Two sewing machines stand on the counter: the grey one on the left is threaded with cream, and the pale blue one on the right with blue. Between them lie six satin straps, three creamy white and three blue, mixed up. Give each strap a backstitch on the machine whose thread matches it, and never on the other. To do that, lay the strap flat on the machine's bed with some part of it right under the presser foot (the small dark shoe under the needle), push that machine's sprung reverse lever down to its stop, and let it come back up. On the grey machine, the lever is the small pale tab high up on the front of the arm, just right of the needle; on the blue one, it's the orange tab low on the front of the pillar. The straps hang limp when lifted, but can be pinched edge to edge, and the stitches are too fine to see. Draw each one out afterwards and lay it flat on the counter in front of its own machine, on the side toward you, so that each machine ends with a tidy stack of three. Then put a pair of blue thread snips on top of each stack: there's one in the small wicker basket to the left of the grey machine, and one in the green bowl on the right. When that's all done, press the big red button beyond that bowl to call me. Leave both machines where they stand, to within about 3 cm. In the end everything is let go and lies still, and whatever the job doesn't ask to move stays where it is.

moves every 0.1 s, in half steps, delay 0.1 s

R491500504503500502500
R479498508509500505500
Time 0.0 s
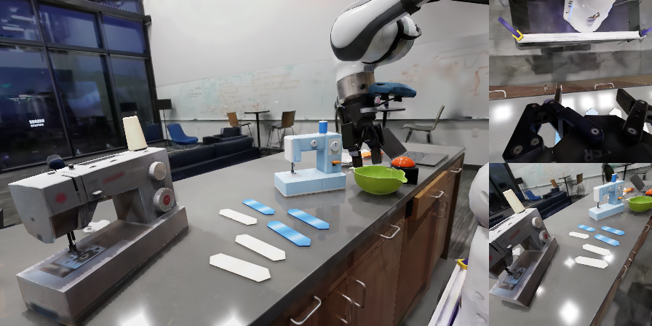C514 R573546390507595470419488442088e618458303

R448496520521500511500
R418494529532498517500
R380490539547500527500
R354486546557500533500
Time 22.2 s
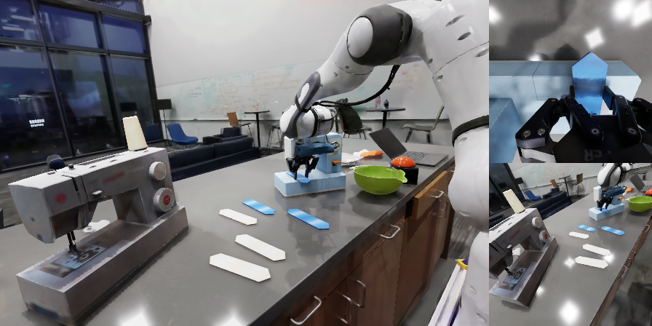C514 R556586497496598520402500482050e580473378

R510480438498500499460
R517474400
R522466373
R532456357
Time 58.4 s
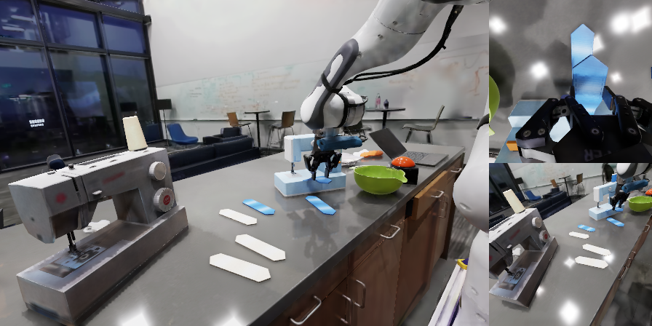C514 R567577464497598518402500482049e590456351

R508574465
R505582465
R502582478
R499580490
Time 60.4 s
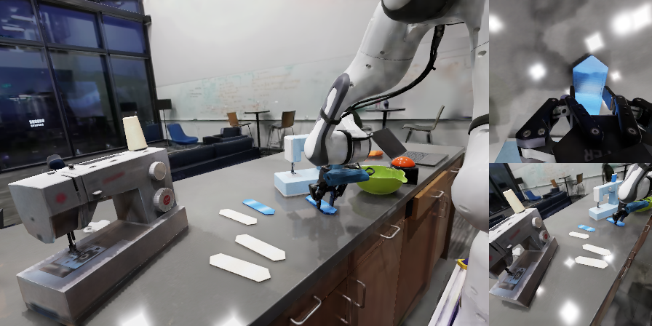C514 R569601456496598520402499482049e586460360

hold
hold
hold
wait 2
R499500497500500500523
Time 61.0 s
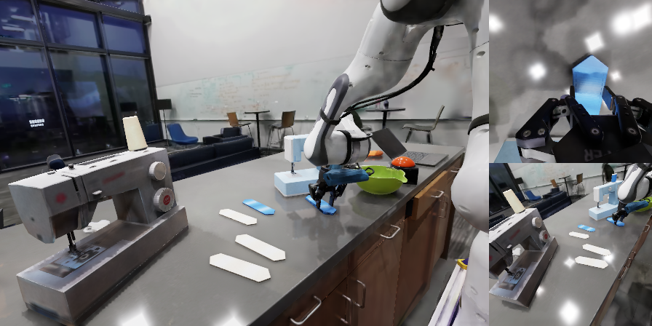C514 R569601457496598520402499482049e586461360

R499498497500500500523
R499496497500500500523
R499494497500500500516
R499484497500498500506
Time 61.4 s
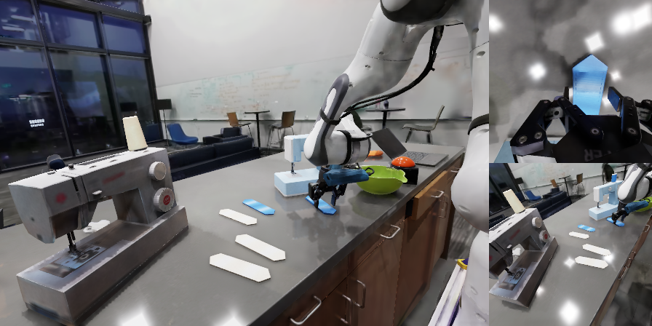C514 R569601457496598520402499482069e586461360

R499472497
R497442498500490500500
R494412494498484499500
R475400491498480499500
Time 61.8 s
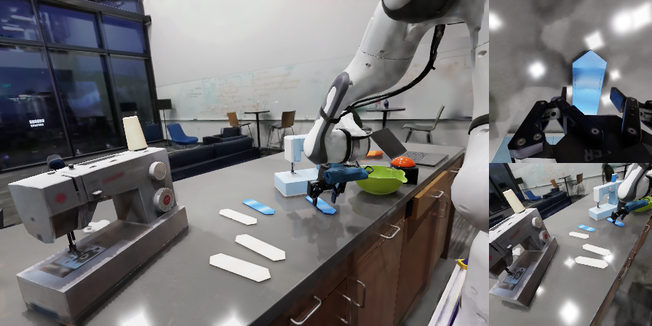C514 R568599458495598521402499480072e586460359

R459398491497476498500
R423428492498474496500
R392458497498470496500
R358488502498468496500
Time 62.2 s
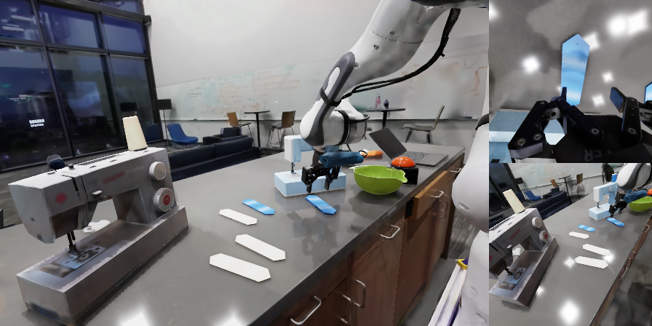C514 R560586459492597521405498470072e588457353

R338508508496468495500
R330520517497468493500
R328528523497468493500
R347528527497472493500
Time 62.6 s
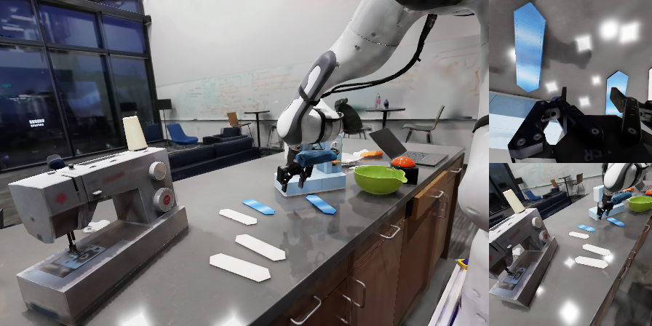C514 R535585459487597520411498455072e582459355

R366528527497476493500
R406538527498482492500
R437550522498486492500
R471566517498492492500
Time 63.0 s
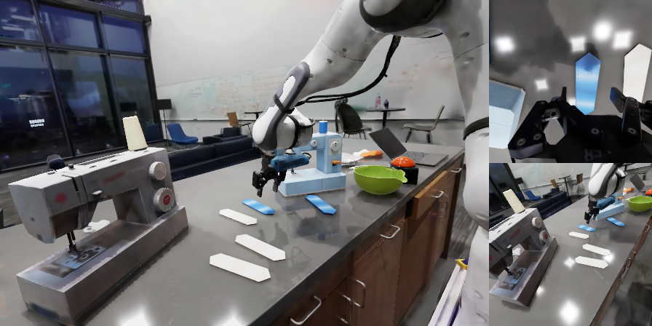C514 R514589461485597518417497445072e574465363

R490576513498494492500
R500568512501496494500
R500556512503496495500
R499540509505496496500
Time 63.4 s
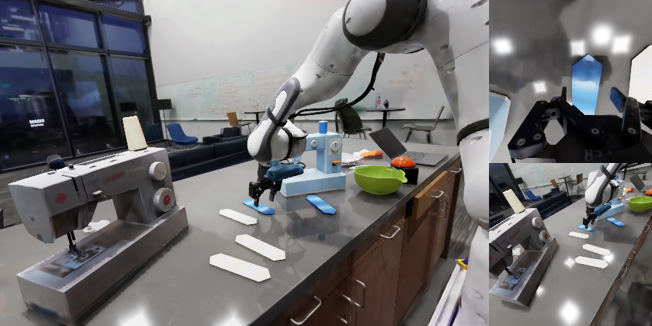C514 R512599462486598515418497443072e570470369

R499530509505496496500
R497516508505498496500
R497506508
R499500506
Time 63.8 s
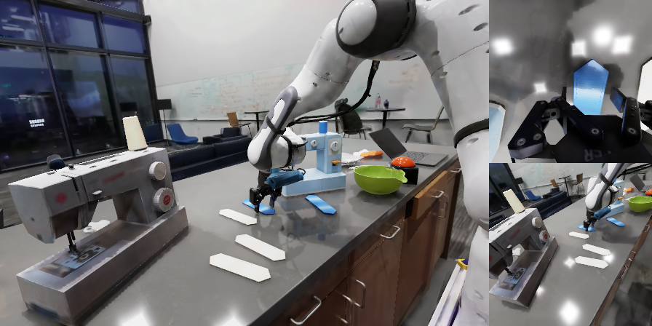C514 R512604462487598515418498443072e568472371

R499498506
R500498504
R500500504
hold
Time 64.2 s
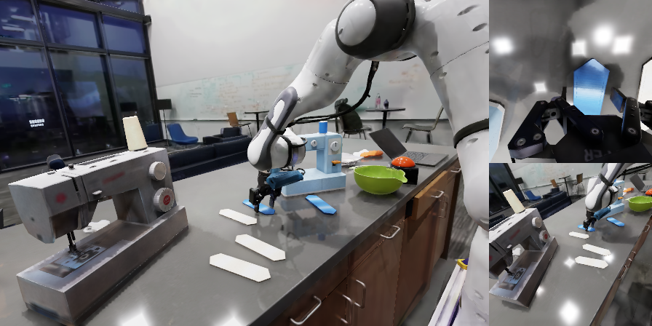C514 R512604462487598516418498443072e568472371

hold
R502500504
R503500502
hold
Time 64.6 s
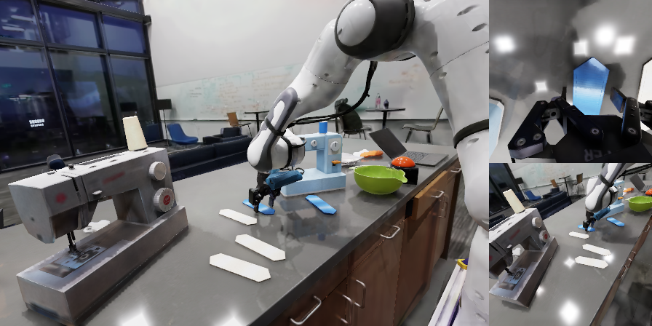C514 R512604463488598517419500442072e568472371

hold
hold
hold
hold
R500500500500498500460
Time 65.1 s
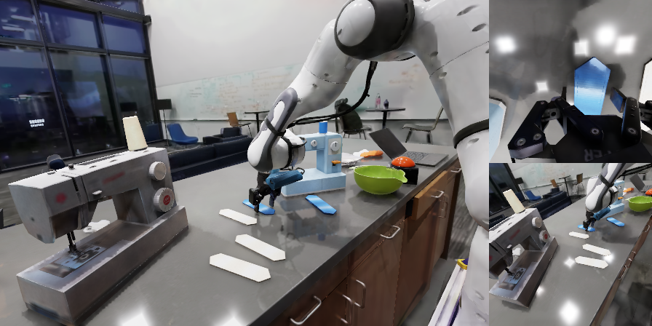C514 R512604463488598517418500443072e568472371

R500502500500498500460
R500502500500498500460
R501504498498500499460
R505506496498500499460
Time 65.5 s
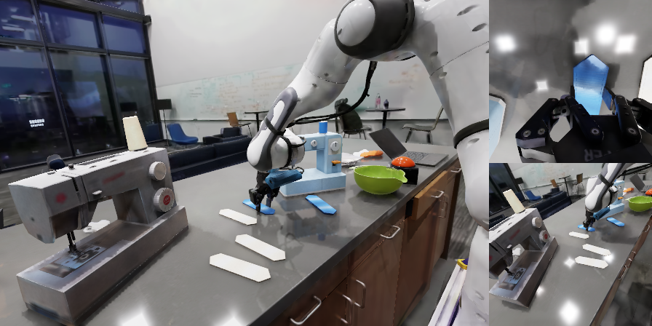C514 R511603463488598518418500442049e568472371

R505506496498500499460
R505496496497502501460
R505484496
R505452496497510501490
R505420496497516501490
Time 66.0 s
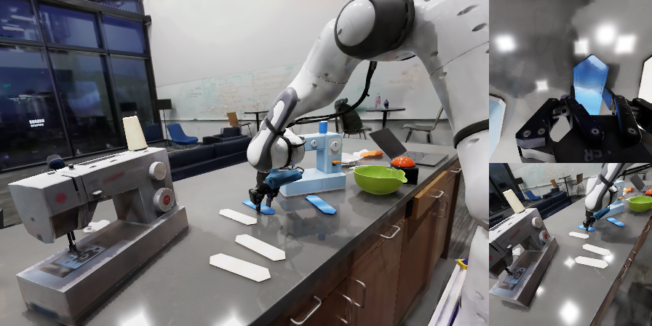C514 R511603464488598518418500443049e568472370

R503370495498524499490
R503328492498530499490
R518310490497534501490
R536308487497536501490
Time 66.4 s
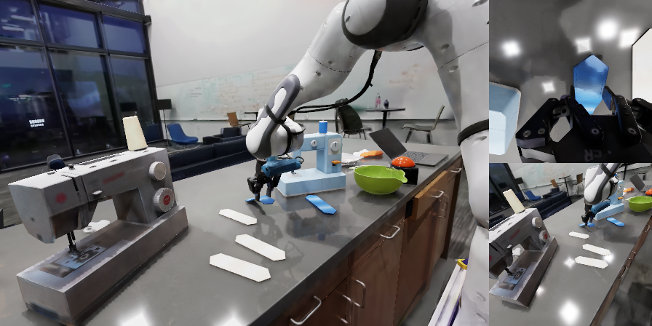C514 R512590465490598519412501452049e570468365

R577332489497536501490
R610354493497538501490
R640388506497538501490
R658414515497536501490
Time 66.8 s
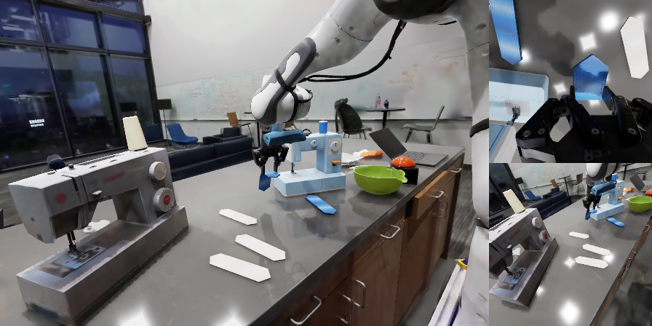C514 R522566468493598521405500469049e578460356

R658448537497524501490
R653472552496514500490
R624492558496504500490
R595500559
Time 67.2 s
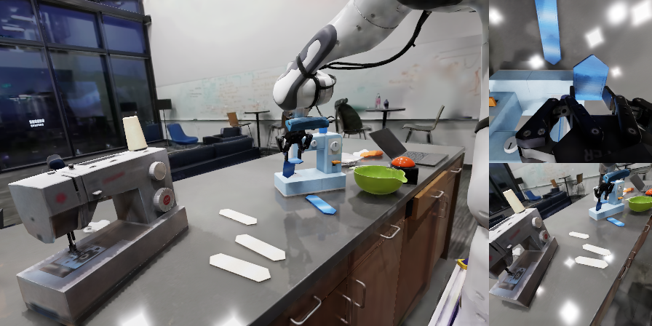C514 R546559476498597522402502483049e584458354

R555502548495498504490
R526500537494496506490
R502496523496496507490
R491492511496496507490
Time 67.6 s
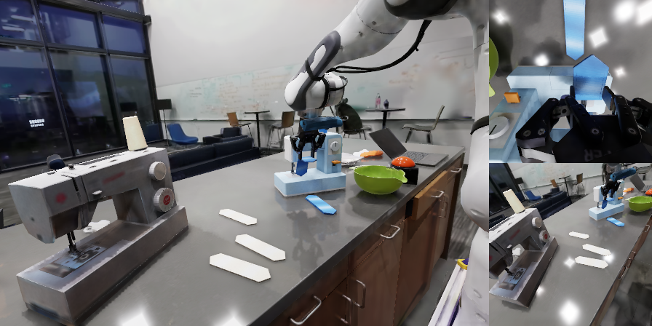C514 R558561483499597522401503484049e585460358

R488488504496496507490
R488486500496496507490
R489484498496496507490
R489486495496496507490
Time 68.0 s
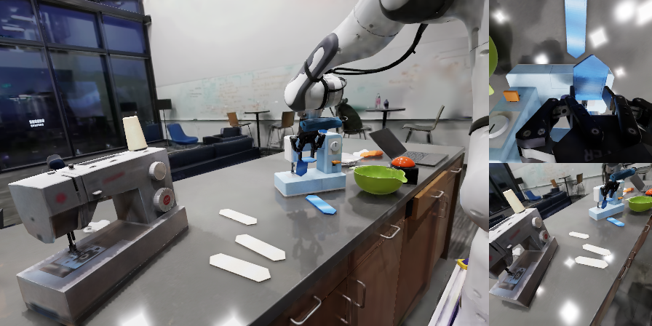C514 R558561484499598522401503483049e584460359

R492486497497498505490
R495490497
R497496498
R498498496
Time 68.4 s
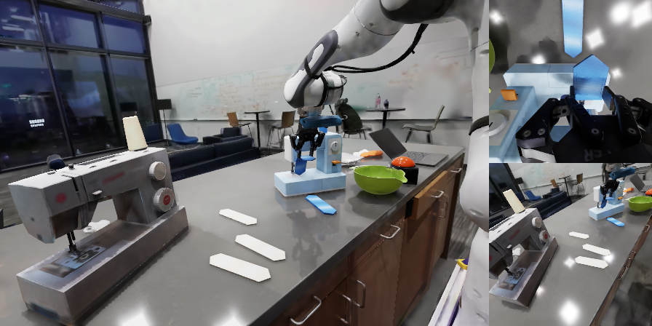C514 R557559484497598521402500482049e584460359

R498500496
hold
hold
hold
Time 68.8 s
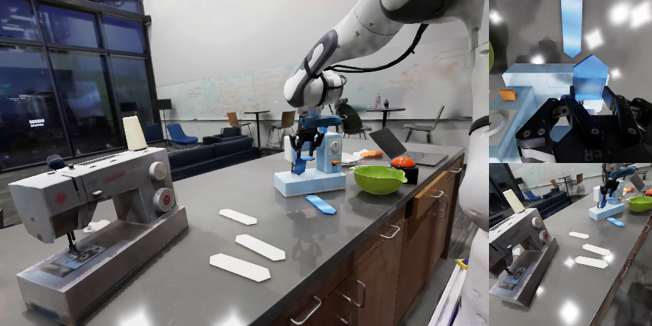C514 R557559484496598520402500482049e584460359

hold
R502510497
R500520496
R501546491
R500570488
R502584485
R503592483
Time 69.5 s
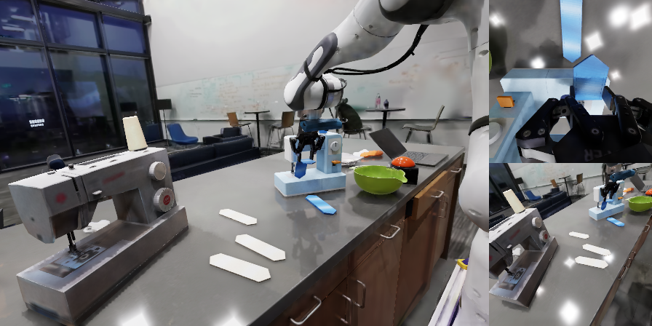C514 R557564482496598519402500482049e584461360

R505590480
R506584475
R504572490
R500560504
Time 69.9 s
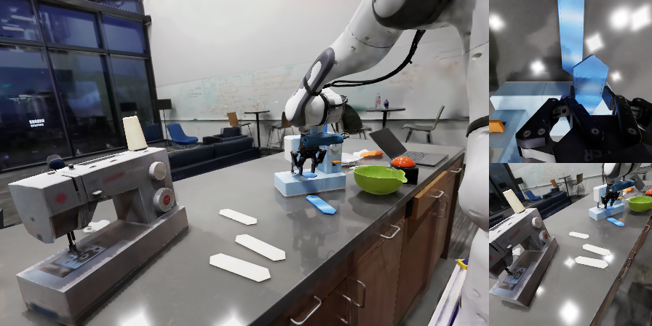C514 R558577479497598518402500482049e583462362

R495542535506498501490
R490530558506498501490
R489522575
R487518586
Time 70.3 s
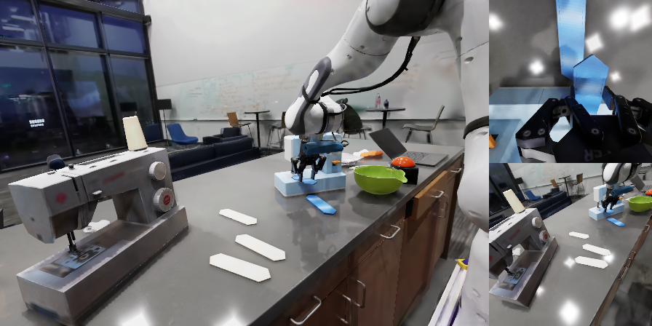C514 R557582480496598518402499482049e581464365

R485520585
R486520580
R486520569
R488518558
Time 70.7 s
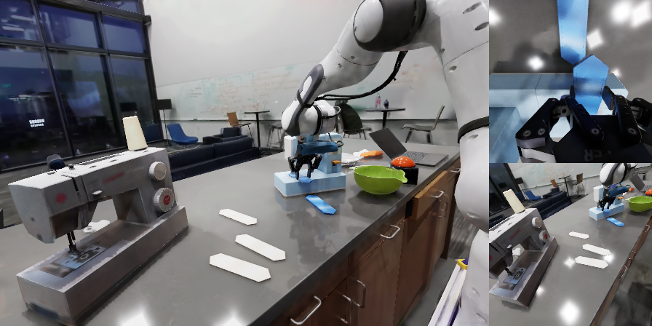C514 R556584490496598520402499482049e579469372

R491514541
R494510529
R496506518
R497504512
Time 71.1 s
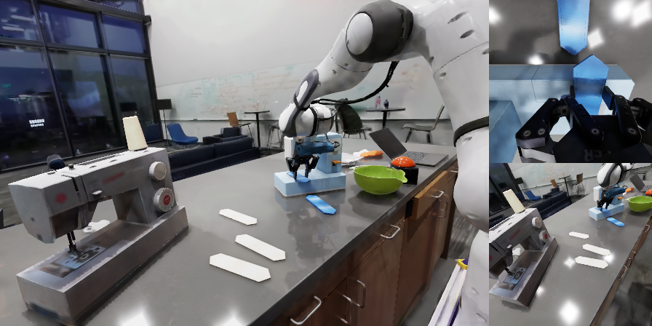C514 R555585495496598520402499482049e578472376

R496504510
R497504508
R497506508
R499506506
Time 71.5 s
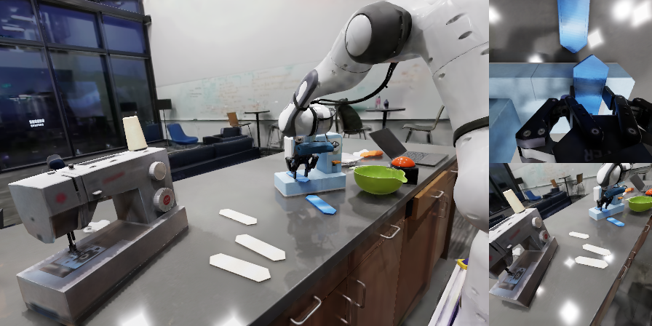C514 R555585496496598520402500482049e578473376

R498504503
hold
hold
hold
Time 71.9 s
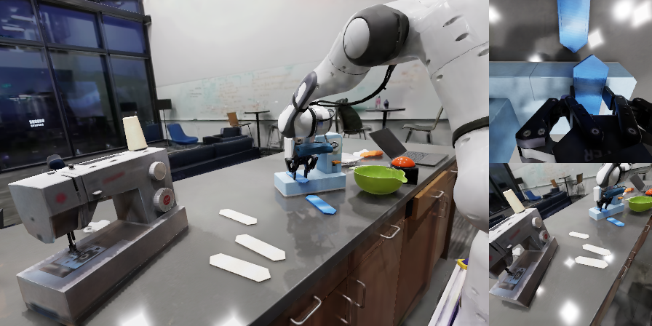C514 R555586496496598520402500482049e577473377

hold
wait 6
R501498498500500500523
R501498498500500500523
R501496498500500500523
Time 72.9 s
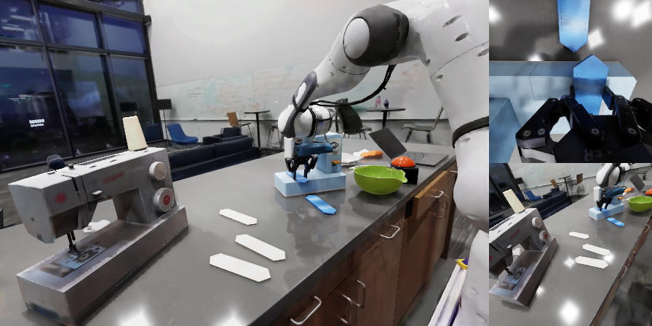C514 R555586497496598520402500482053e577473377

R501494498500500500516
R501482494500500500506
R503472492502500501500
R514446485506500501500
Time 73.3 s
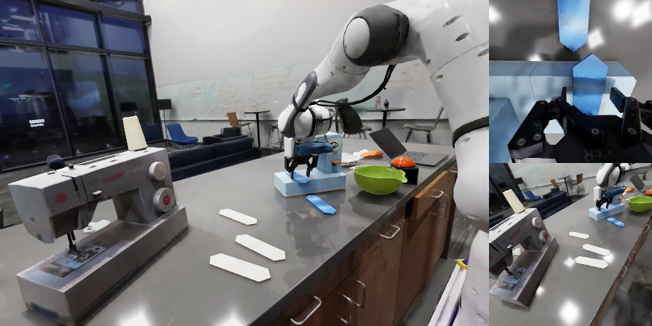C514 R554585497496598521402500482072e577473376

R526426481509502501500
R561418481513502501500
R593418482516500501500
R626428491518500502500
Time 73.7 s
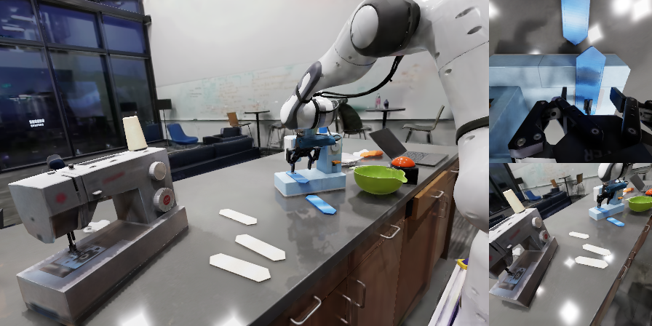C514 R558576497494597524402499482072e580469373

R644438502521500501500
R640464514516500501500
R626486521512500500500
R590508522507500500500
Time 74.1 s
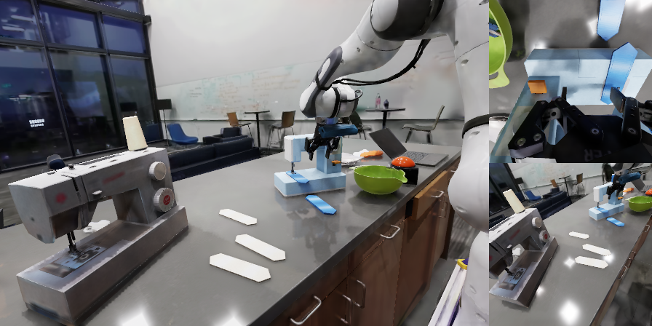C514 R578566498494595531402499482072e587464368

R558520524506498499500
R527532524
R510538525
R503538525506500499500
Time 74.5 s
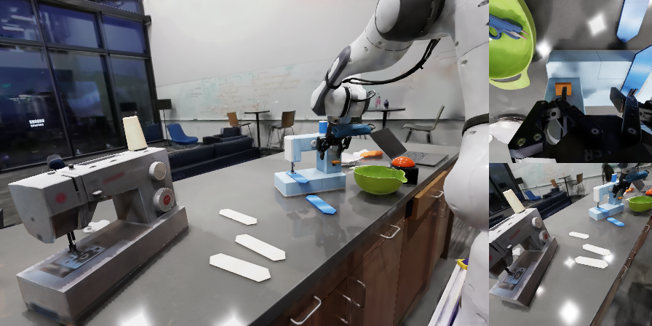C514 R587568499493595531402499482072e589465368

R501536524507500500500
R502532523507500500500
R503528521507500500500
R505528519507502497500
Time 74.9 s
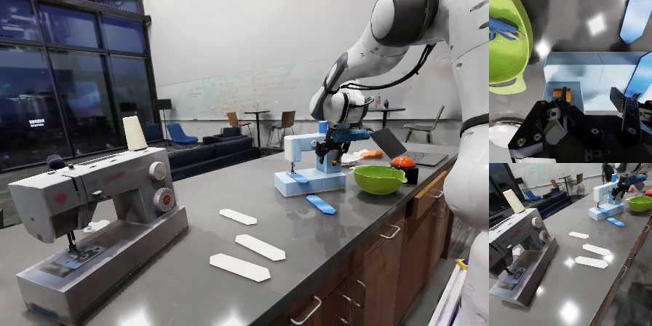C514 R587572500493595531402498481072e589466371

R506528518507502497500
R506532518506502499500
R507538516
R505536515
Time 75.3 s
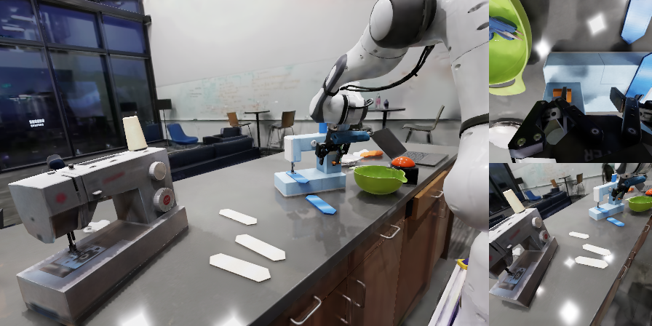C514 R587574501493595531402498482072e588467371

R505530515507500497500
R505524515507500497500
R505522515507500497500
R506520513
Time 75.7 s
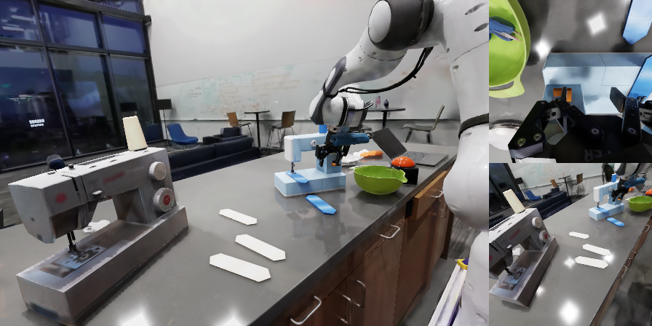C514 R587575501493595531402498482072e588467372

R506522513
R505520510
R505516508
R504512505
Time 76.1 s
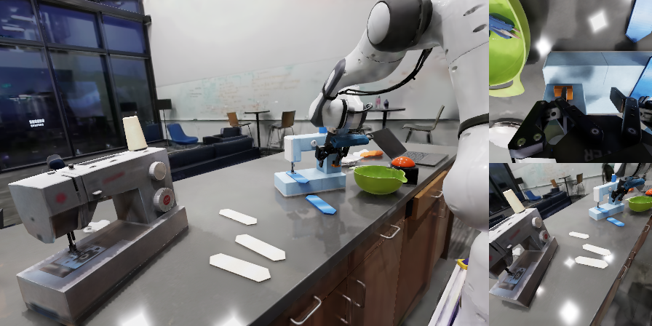C514 R587576502493594533402499482072e588468373

R503514502
R503514502
R503514499
R502512497
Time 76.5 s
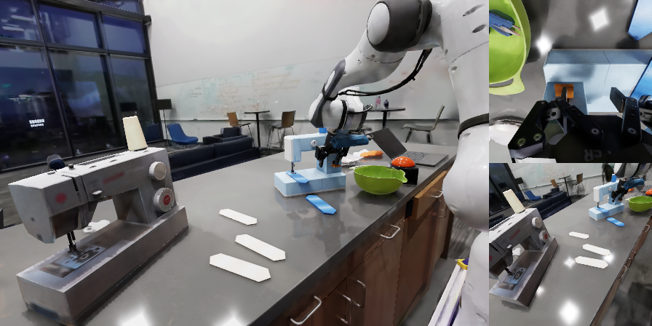C514 R587576503494594535402500482072e588468373

R502512497
R503512495
R503512495
R503512495
R502512497
R503502495
R503490492496500500500
R503466488493500500500
R502444485491500499500
R488436478487500499500
R473434472487500499500
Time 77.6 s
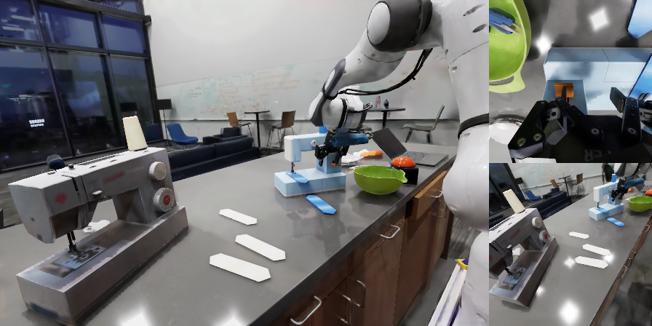C514 R587574503493594534402500481072e588468373

R437454461483502497500
R404472454484504495500
R374496457483504494507
R359510462483504494507
